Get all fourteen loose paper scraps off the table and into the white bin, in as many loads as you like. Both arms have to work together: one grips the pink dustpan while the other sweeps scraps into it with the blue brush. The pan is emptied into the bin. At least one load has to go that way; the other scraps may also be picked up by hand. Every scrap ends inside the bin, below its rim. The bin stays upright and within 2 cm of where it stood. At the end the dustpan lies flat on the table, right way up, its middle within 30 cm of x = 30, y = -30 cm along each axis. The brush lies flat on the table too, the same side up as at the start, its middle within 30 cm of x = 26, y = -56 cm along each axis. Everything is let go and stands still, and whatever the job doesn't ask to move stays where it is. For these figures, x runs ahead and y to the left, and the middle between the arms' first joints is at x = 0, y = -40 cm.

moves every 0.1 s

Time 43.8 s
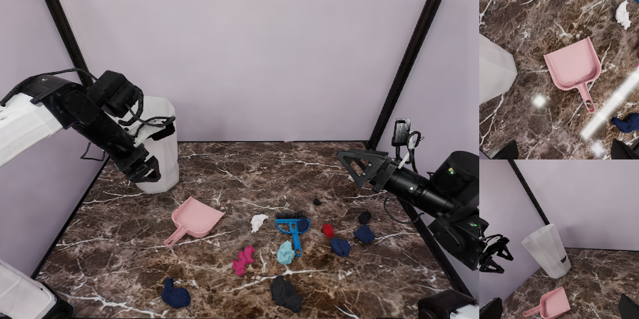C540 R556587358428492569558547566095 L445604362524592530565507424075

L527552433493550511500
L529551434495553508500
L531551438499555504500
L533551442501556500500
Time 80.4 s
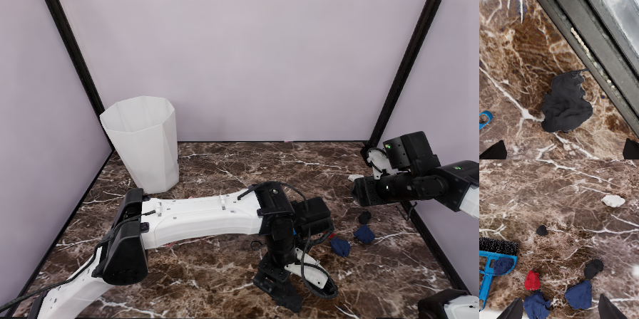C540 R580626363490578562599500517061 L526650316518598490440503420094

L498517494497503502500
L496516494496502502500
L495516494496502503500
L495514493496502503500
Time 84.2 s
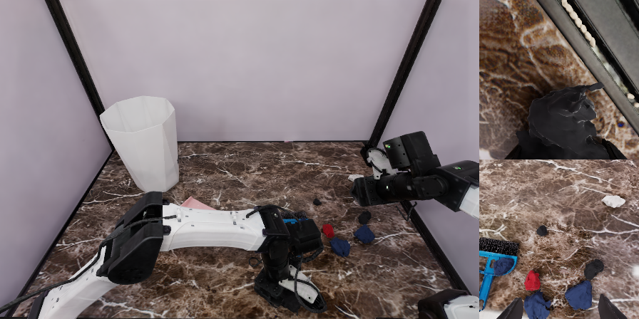C540 R580626363490578562599500517061 L523669315513598484441495420058

L460436537500474509500
L462421548503470503500
L471420545505474498500
L478428537506479496500
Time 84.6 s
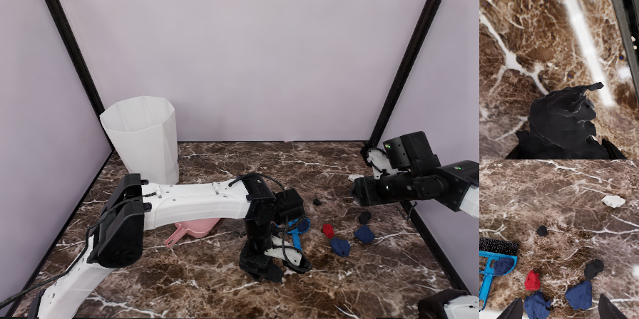C540 R580626363490578562599500517061 L512655328509599485463490408058

L488449522506487496500
L493468511505492498500
L497477505504496498500
L499477505504497498500
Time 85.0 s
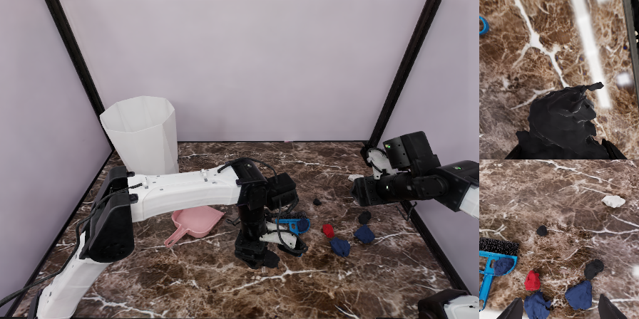C540 R580626363490578562599500517061 L510651331510599487469490405058

L499477505504497497500
L500477505505498497500
L501478505504498496500
L502480504504499496500
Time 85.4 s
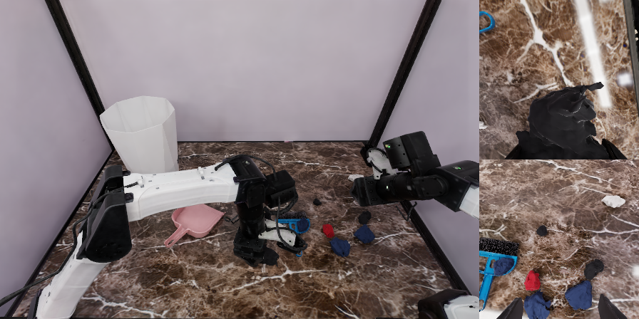C540 R580626363490578562599500517061 L509648331510599489471492405058

L502486503502499497500
L502495501
L500503500
L500506499
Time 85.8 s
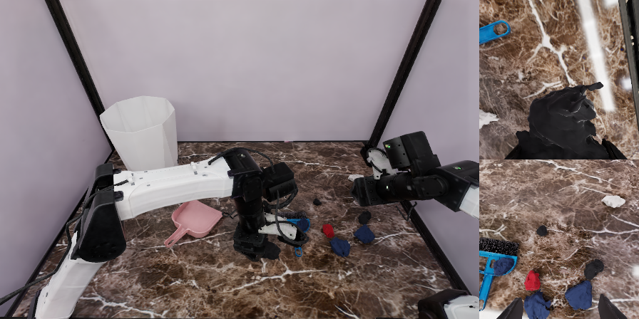C540 R580626363490578562599500517061 L510643332514599491472495404058

L500507499
L500506499
L500506499
L500506499
L500506500
L500506499
L500506500
R499500503504509502494 L495500506500499501500
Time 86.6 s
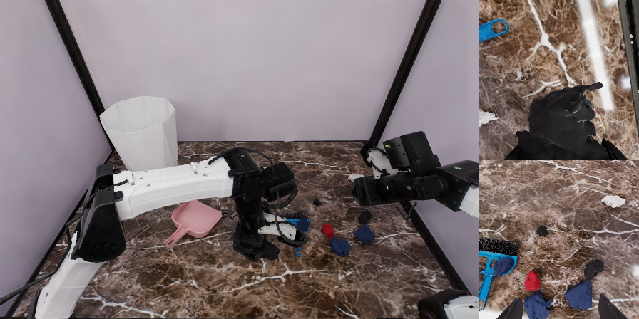C540 R580626363490578562599500517060 L509643332513599491472495404058

R498500505508517503494 L491494513500498500500
R478510496510518504488 L484477533503492496500
R464523486510518505489 L479460552506485491500
R451535475509516505492 L473441568509477485500
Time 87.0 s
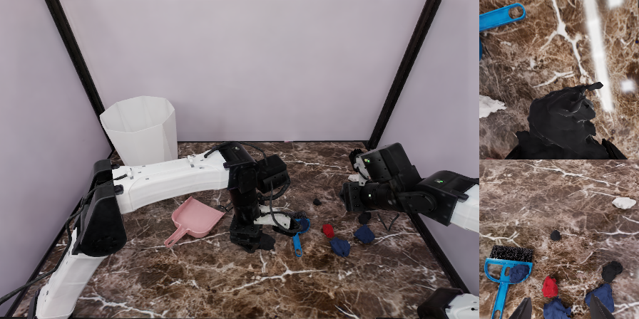C540 R569629360491573568599502512046 L506642341515599493480496402058

R448537474510517505500 L470424573513473480500
R444537476510516505500 L468413570515470477500
R441536478511515505500 L468414567517469476500
R454539485511513503500 L464422564516467477500
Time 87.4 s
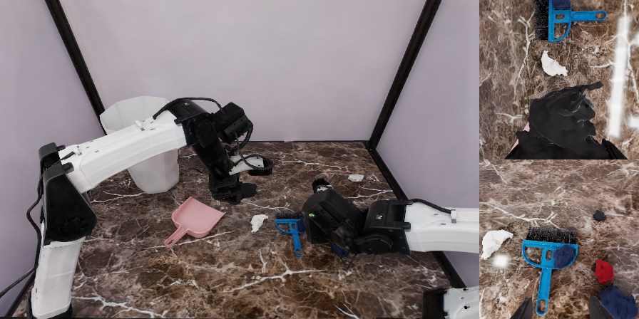C540 R548640351491571570599502511045 L497623360530595509506507400058

R466541492510512501500 L461428564515466477500
R488531503509512501500 L455430562515465477500
R503523508508511500500 L450430560515464477500
R508508509508509501500 L445430556515464477500
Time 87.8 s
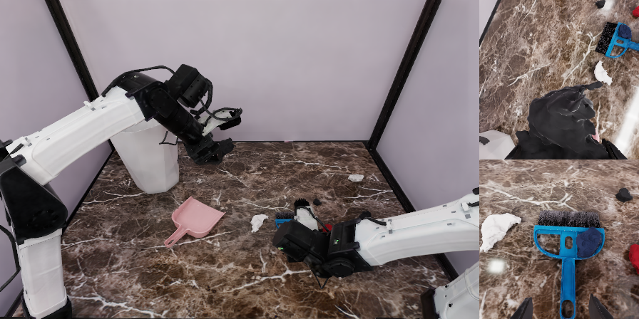C540 R538654348496568573600501505045 L481603380541584535545514412058

R511502506507506500500 L441430554516464476500
R514503504505505498500 L435435551515463477500
R515504502503504496500 L431440550515463478500
R516504501503504496500 L426449550513463480500
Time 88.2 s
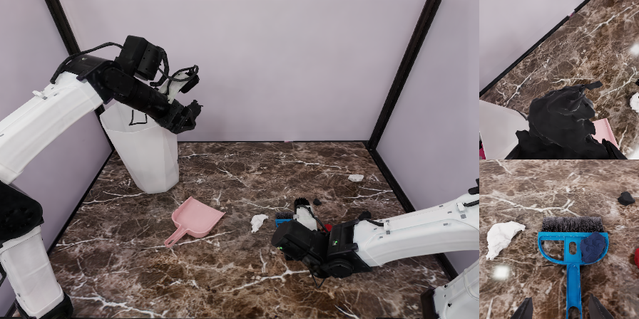C540 R537654349495566575600504504045 L461587396539572558576511436058

R516504501503504495500 L423458549512464481500
R515504501502504496500 L420475549509465485500
R510502501502503497500 L419487548507467488500
R506501500 L428501543504473493500
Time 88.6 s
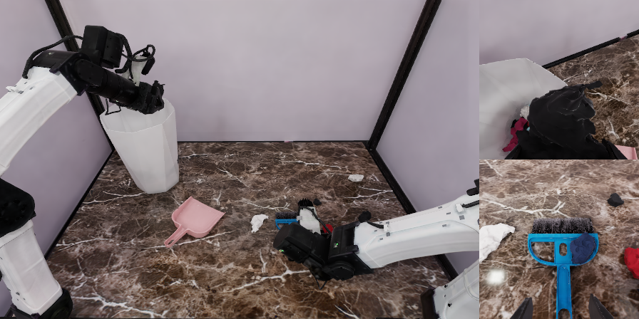C540 R540654349499564577600501501045 L436583410524566571594502466058

R504501500 L438514540501478496500
R503502499 L457520533499485498500
R502502499 L472520526499490499500
R501502499 L485506516502494499537
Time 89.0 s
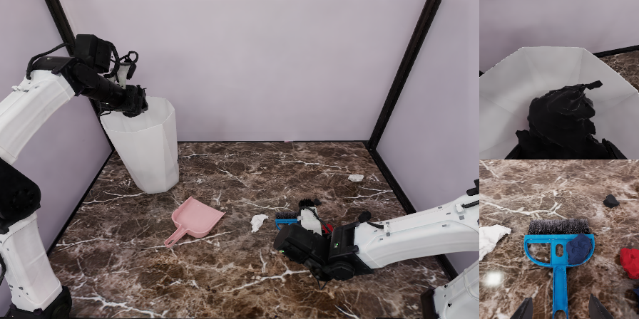C540 R541654349500564577600500500045 L423591417514570570598499481062

R500502499 L492493510504497500537
L495489508505498500528
L495488508505498500500
L500484500505499500500
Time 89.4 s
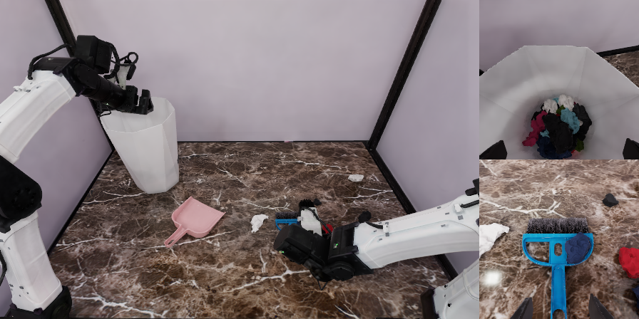C540 R541654349501564577600499500045 L422591418514570570598499481094

L504481492504500500500
L515469474505503500500
L524456457507506499500
L535446439510509499494
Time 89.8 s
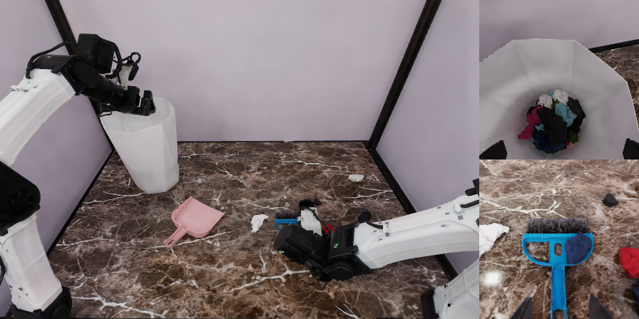C540 R541654349501564577600499500045 L425591414515572568598499479094

L537443427512510498494
L535467426509509498488
L533492432505508499488
L529527446501505500488
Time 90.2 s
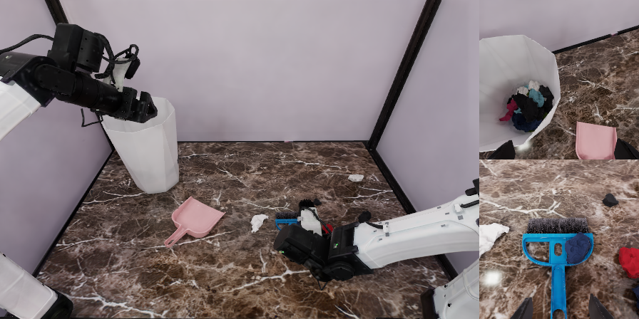C540 R541654349501564577600499500045 L440580387527567569593499464079

L528545459500503500488
L524556470502501500488
L523555476505499498488
L521552478509499495488
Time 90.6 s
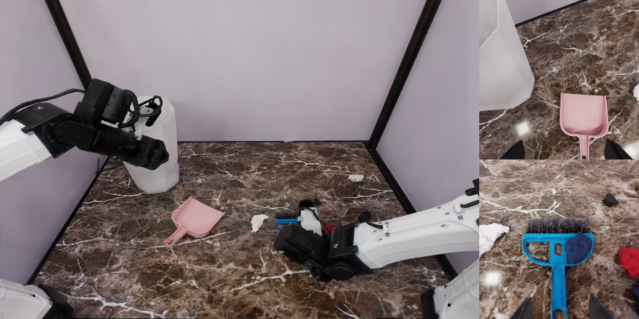C540 R541654349501564577600499500045 L447604372527575561591500458062

L521548478512498493492
L519546478515498490500
L519544479517498488500
L516548478517499487500
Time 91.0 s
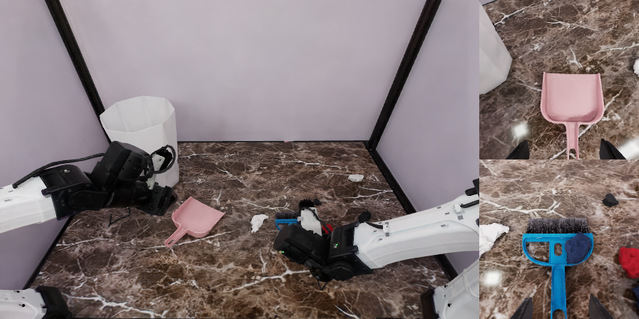C540 R541654349501564577600499500045 L451627359530573561589501455057

L513551478516500487500
L507550483512500489500
L503548488510500492500
L502529499508498493500
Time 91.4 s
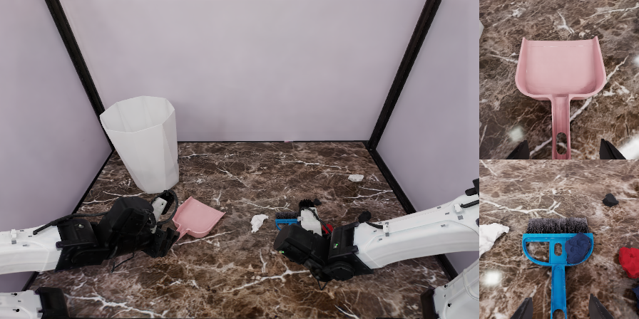C540 R541654349501564577600499500045 L451650348534571562587501451057

L503517505507498495500
L505501509507497494500
L505493510507497494500
L502492508507497496500
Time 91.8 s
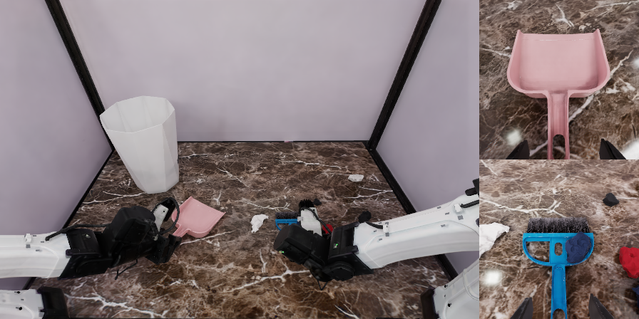C540 R541655349500564577600499500045 L451654349535569563588500452057

L501494507506498497500
L500495505505498498500
L500497504504498498500
L499497503503499499500
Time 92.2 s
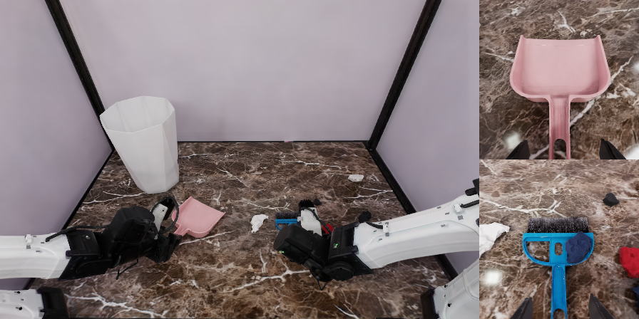C540 R541655349500564577600499500045 L451653350535567565588500453057

L500497503503499499500
L500498502
L500498501
hold
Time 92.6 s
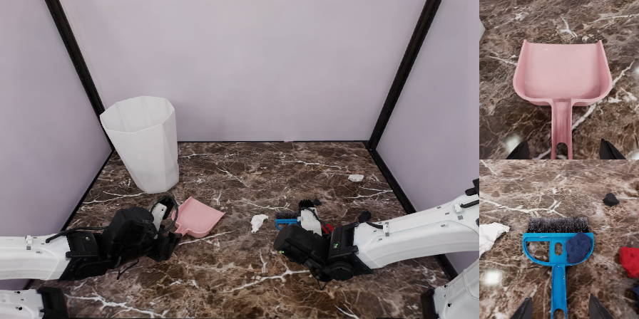C540 R541655349500564577600499500045 L451653350535565567589500454057

hold
hold
R494509506501499503500
R488518512502498506500
R493532513501499504500
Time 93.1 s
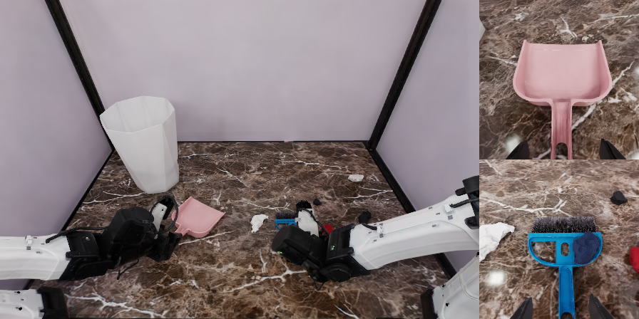C540 R539658350498564577600502501045 L451652350535565567589500454057

R502540512500499500500
R505531510
R503519508
R499508506
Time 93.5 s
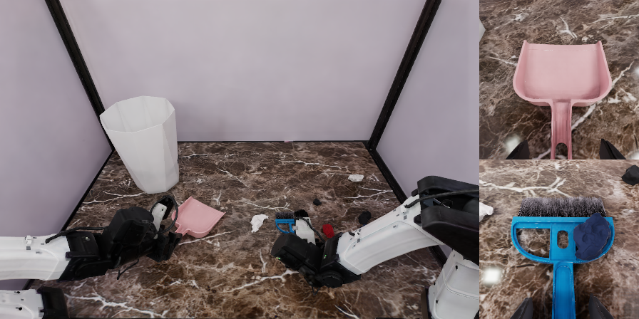C540 R540668351499565576600500501045 L451652350535565567589500454057

R500505506501500502500
R504508504
R507510502500501498500
R508509501
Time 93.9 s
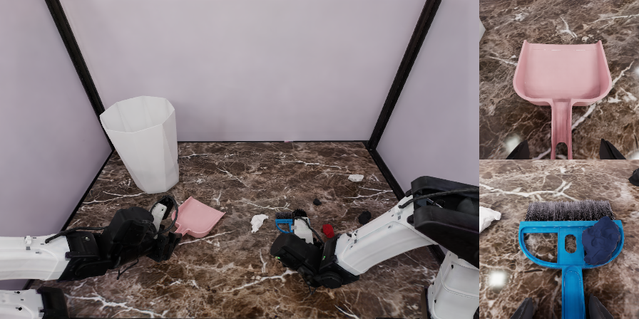C540 R538668352497563577600503502045 L451652350535565567589500454057

R509509500498500497500
R509509499497500496500
R509509499497500496500
R509509499497500496500
R509509499497500496500
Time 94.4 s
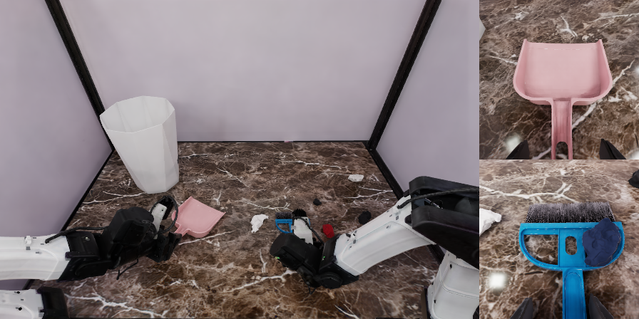C540 R538668353497562578600503501045 L451653350535565567589500454057

R509509499497500497500
R509509498497500497500
R509509498497500497500
R508509496497500497500
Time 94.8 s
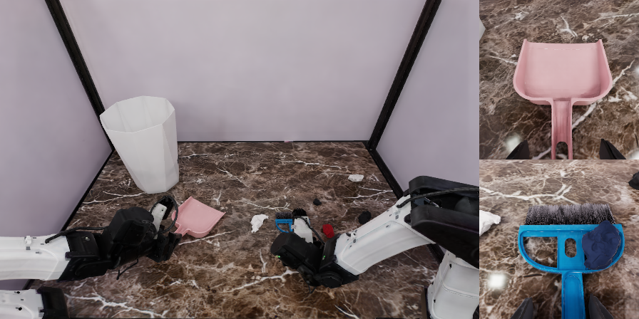C540 R538668354497562578600503502045 L451653350535565567589500454057

R508509496497500497500
R508509496497500497500
R508509496497500497500
R508508496497500497500 L506502505502502497500
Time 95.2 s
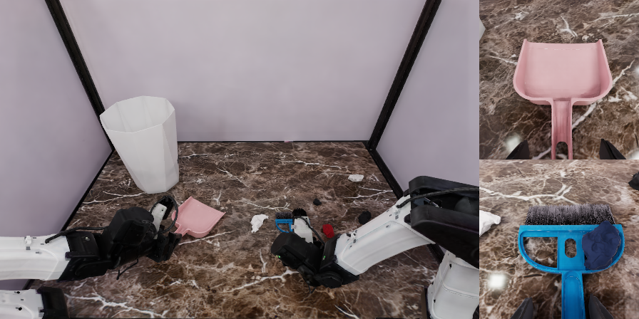C540 R538668354497562578600503502045 L451653350535565567589500454057

R508507496497500496500 L511504510505504494500
R508507496497500496492 L508518510503504496500
R508507496497500497492 L501532507501503500500
R507506496497500497484 L497527506
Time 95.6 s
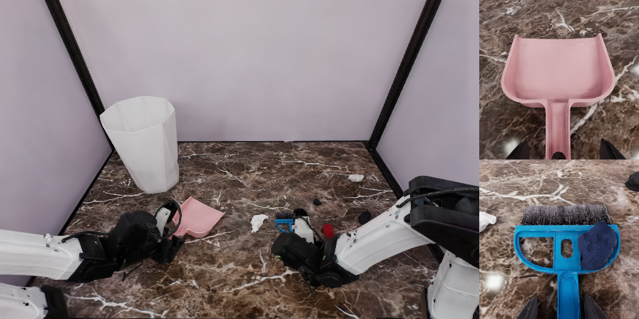C540 R540668354498562579600501501036 L452659351537566566587500451057

R505506496497500498484 L499516505
R504505496497500498484 L501504506502501497500
R501505495496499499484 L501503505502501498500
R501505495496499499487 L499505502500500499492
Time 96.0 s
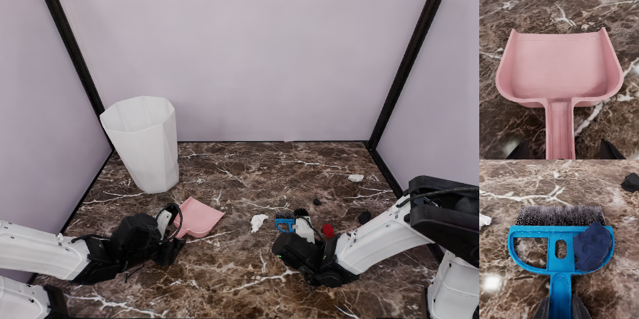C540 R540668354499562579600501500018 L453661352538565566587500451057

R501504495496499499488 L498507500500500500492
R503507492494499498489 L497507500499500500484
R506511489492498496493 L497506500499500500484
R512513482484497492493 L497506499499500500484
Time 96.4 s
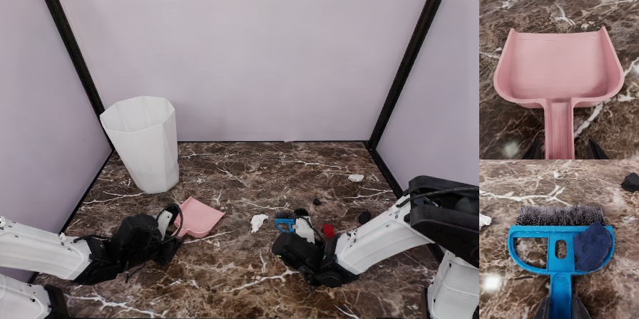C540 R540668354499562579600501500018 L453662352538565566587500450035

R518515474476495488493 L497505500500500500484
R517502472466494489490 L497505500500500500484
R516489471459494491490 L497504500499500501484
R513476476454495493490 L497503500499500501486
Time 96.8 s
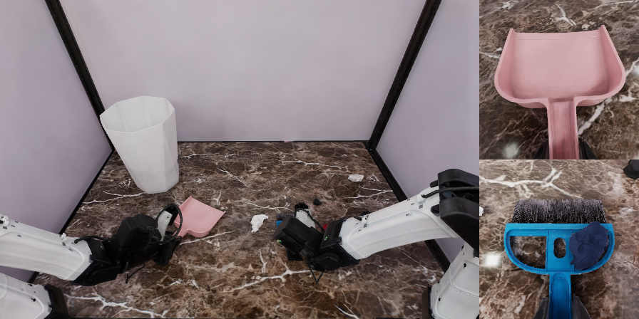C540 R542666352500578562600499501018 L453662353538564567587500450023

R511469479452495494490 L497503499499500501492
R509465486452495494490 L494508495497500503492
R508461491453495495490 L491513491495500506492
R507462497454496496490 L484510490493497508490
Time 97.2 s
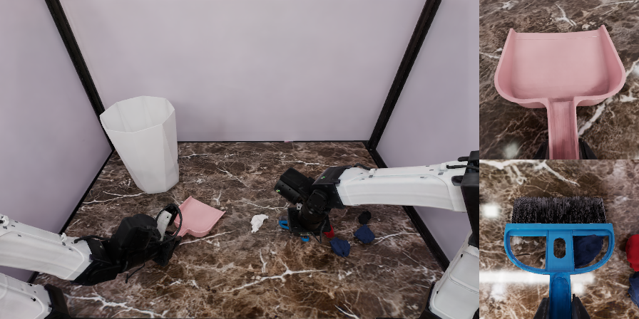C540 R543657353501596527600498501018 L453662353538564567587500450023

R507461501455496496490 L477507488490493511490
R500463515464502499490 L491481483494493506490
R493465529473508501490 L508455480499493500490
R490459511486511502490 L534456460502499498490
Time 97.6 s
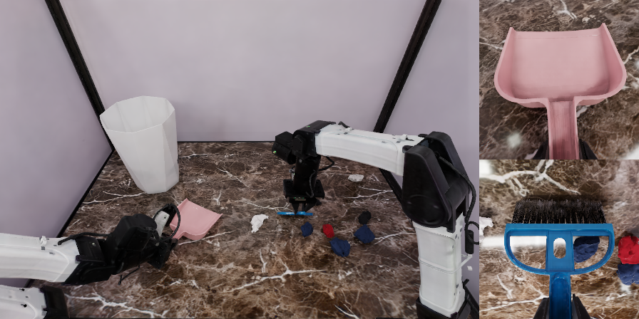C540 R541648362501600490600499496018 L451659349535568564588501452023

R489451489497512502490 L554462445503505496490
R493451472502509501490 L555480438502507499490
R490451474507507502490 L548489441501506501490
R492460486509504503490 L533487463503501500490
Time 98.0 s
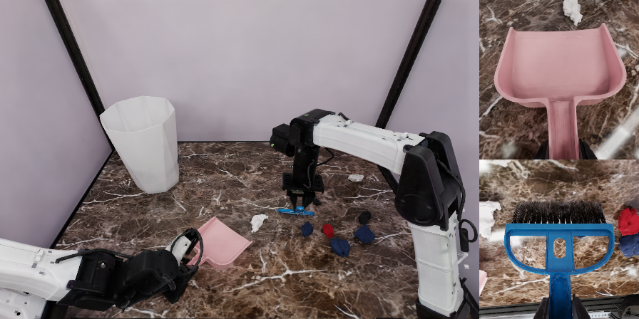C540 R539639359499599483599498486018 L471653325547569556576500435023

R496471495508503502490 L525482479504498497490
R498481500507502501490 L514481495504495496490
R498484502506501501490 L508483502504494496490
R497484503507501501490 L505484504504495496490
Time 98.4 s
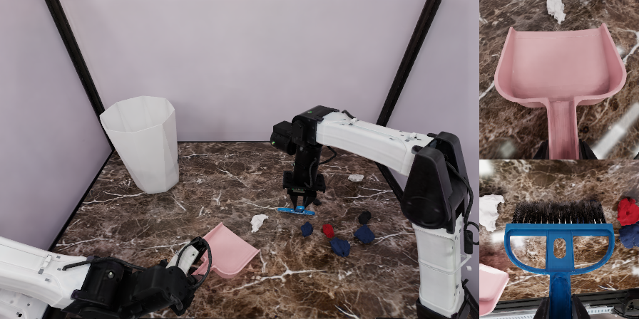C540 R539637357499599483599499484018 L474653321547568556576500436023

R497484503507500502490 L505484504504496496490
R497485503507500502490 L506484504504497496490
R497486504507499502490 L506484504504497497490
R498490505505500501490 L506485503503497497490
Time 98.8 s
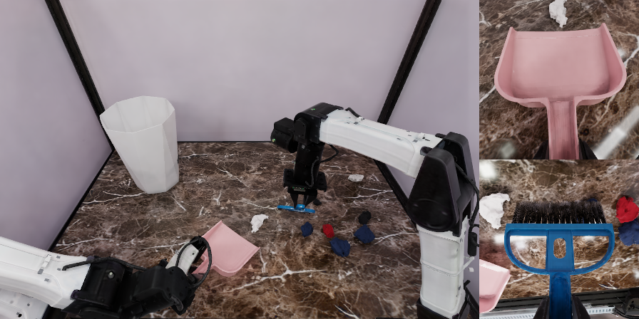C540 R538634357497599487599501484018 L475651321547567558577501437023

R499496505503500500490 L504488503503498497490
R499501504 L501494502
R500503502 L498500501
R500503501
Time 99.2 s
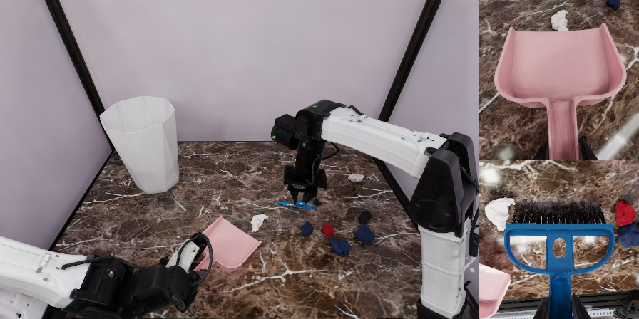C540 R538633358497599490599501483018 L476649322547565560579501438023

R500503501
R500503500
R500503500
R500503500
R500503500 L499502499
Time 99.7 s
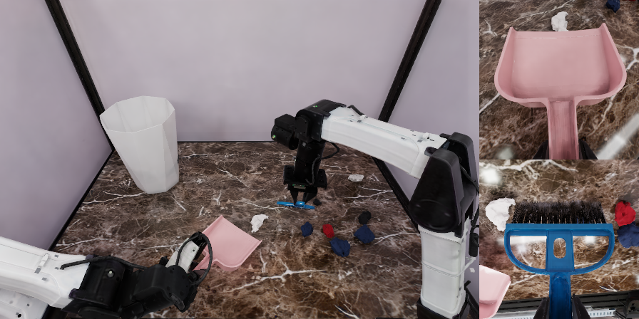C540 R538633358497599490599501483018 L476648322547564560579500438023

R500503500 L499502499
R500503500 L499503499
R500502500 L499503499
L499502499
hold
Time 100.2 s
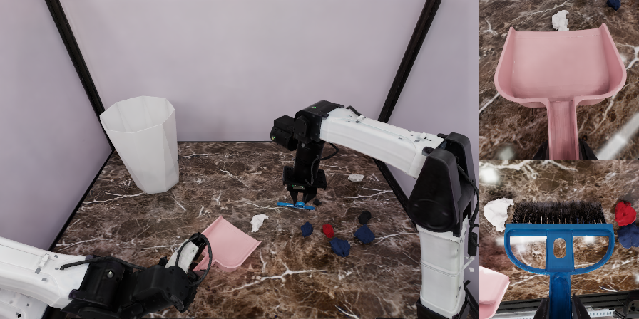C540 R538633358498599489599501483018 L476649322547565560579501438023

hold
hold
R493503508506509498490 L508499502500500496490
R486507516513518496490 L516498503501501492490
R469514517520525492490 L516511506501501494490
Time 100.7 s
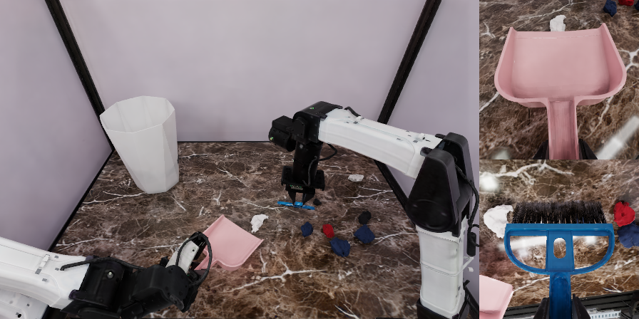C540 R537634359500600493597498476018 L478648322550562560578497438023

R453519515524528490490 L513526508501502498490
R434527504520524493490 L506541508498503506490
R424532494514520497490 L501545509494503511490
R447526504499520505490 L507530512491502509490
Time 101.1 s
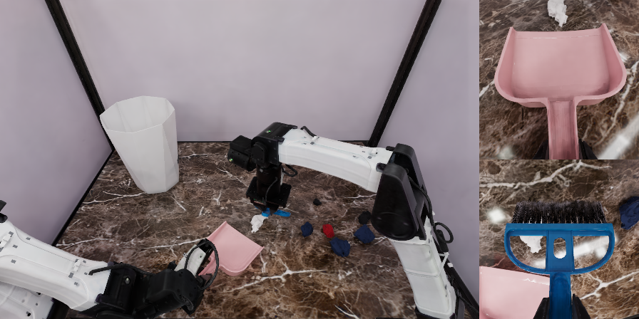C540 R516643358507599508592497461018 L478660324546566559578502437023

R473517517487521511490 L513517515490500507490
R499509531481522514490 L518504514491500504490
R513505537480521514490 L515503511492501505490
R513506525483515510490 L508504504494502505490
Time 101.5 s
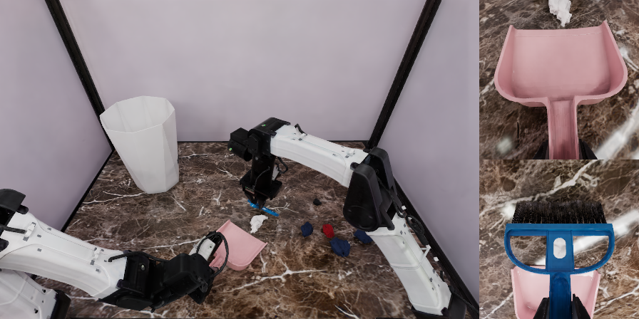C540 R513647370495600496582502442018 L482660329544570556579499439023

R505507509486509507490 L504505500495502505490
R497504494489504505490 L502506499496502504490
R495501488491502504490 L502506499496502504490
R491499483490502505490 L502506499496502504490
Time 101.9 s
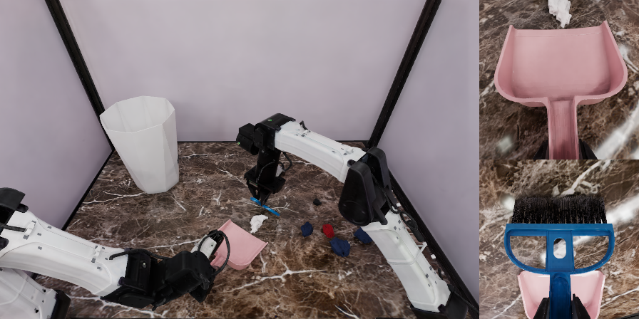C540 R514648372489599489579502438018 L482660329543571556579500439023

R487497479489502507490 L502506499496502504490
R479495472488503508490 L502506499496502503490
R472494466488503509490 L501506499497501503490
R467495456489503506490 L500506498497501503490
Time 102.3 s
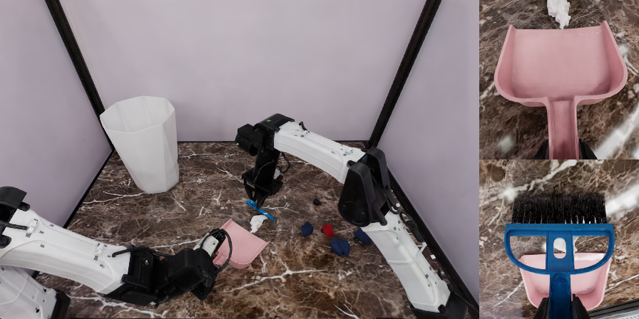C540 R510647367484597483577502436018 L483660330543572555579500439023

R463495449491501504490 L498506497497501503490
R464496445493501503490 L497506497498501502490
R463495442493501503490 L497506497
R464493439491500504490 L498506497
